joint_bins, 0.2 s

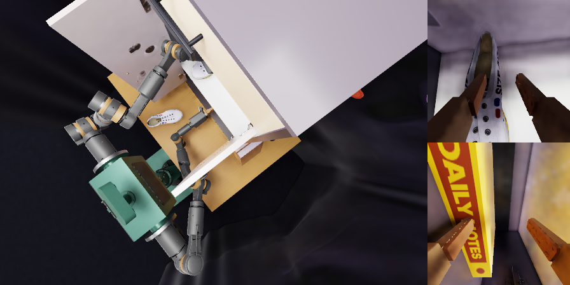R joints -36 134 108 26 22 -81 -136, 557 133 183, 100 -3 2, -2 -1 100, 60. L joints -60 111 120 -72 -53 -55 -145, 714 254 422, 63 -10 -77, -16 -99 0, 32. Camera 418 -63 1323, 2 3 -100, 79 -62 0

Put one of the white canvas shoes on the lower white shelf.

128 128 128 129 128 128 129 212 128 128 128 128 128 128 128 114
